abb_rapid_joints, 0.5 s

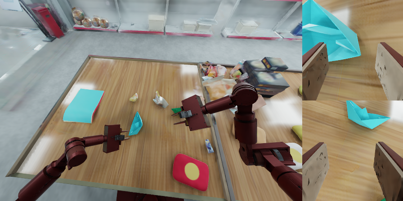R joints 157 -76 -104 -95 67 110 -58, 465 -134 252, 3 65 -76, 98 14 15, 36. L joints 60 78 -48 -103 -33 58 60, 435 145 69, 29 -65 -70, -91 2 -40, 37. Base. Head 0 58. Camera 272 1 744, 53 -2 -85, -2 -100 1
T_ROB_R: MoveAbsJ [157.1,-76.5,-103.7,-95.1,67.1,110.3,-58.4], vmax, fine, tool0;
T_ROB_R: g_MoveTo 36.1;
T_ROB_L: MoveAbsJ [59.6,77.7,-48.3,-102.7,-32.6,58.0,60.3], vmax, fine, tool0;
T_ROB_L: g_MoveTo 36.9;
Set_base [0.0,0.0,0.0];
Set_head [0.0,58.1];

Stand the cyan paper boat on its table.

T_ROB_R: g_MoveTo 36.0;
T_ROB_L: MoveAbsJ [59.1,79.0,-47.7,-100.1,-32.2,56.5,60.8], vmax, fine, tool0;
T_ROB_L: g_MoveTo 35.5;
Set_head [0.0,58.0];
